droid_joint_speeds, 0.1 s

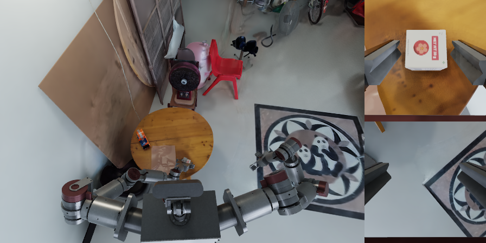R joints 110 -40 -67 -124 64 129 -6, 310 -476 251, 31 1 -95, 61 -77 19, 82. L joints 32 113 30 -35 -40 44 -91, 422 -49 27, 52 -22 -82, -40 -92 -1, 65. Camera -197 -25 1500, 55 0 -83, -4 -100 -2

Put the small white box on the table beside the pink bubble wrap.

[0.00, 0.00, 0.00, 0.00, 0.00, 0.00, 0.00, 0.01, -0.17, -0.17, -0.19, -0.54, 0.17, 0.31, -0.13, 0.00]
